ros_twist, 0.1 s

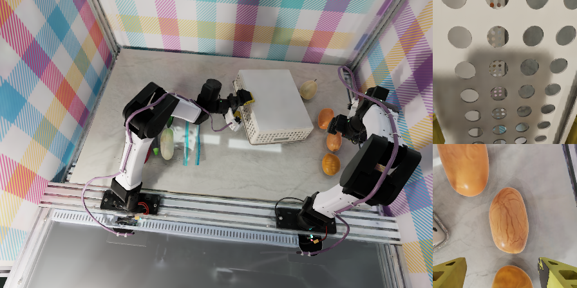R 303 -424 102, 27 -7 -96, -30 -95 -1, 60. L 403 -78 78, 28 -91 -31, -10 29 -95, 88. Camera -185 3 860, 47 3 -88, 10 -100 2

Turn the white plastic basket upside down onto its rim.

right_twist: {linear: {x: 0.001, y: 0.005, z: 0.002}, angular: {x: 0.01, y: -0.02, z: 0.03}}
right_gripper: {position: 0.060}
left_twist: {linear: {x: 0.000, y: 0.000, z: 0.000}, angular: {x: -0.02, y: -0.02, z: -0.03}}
left_gripper: {position: 0.046}
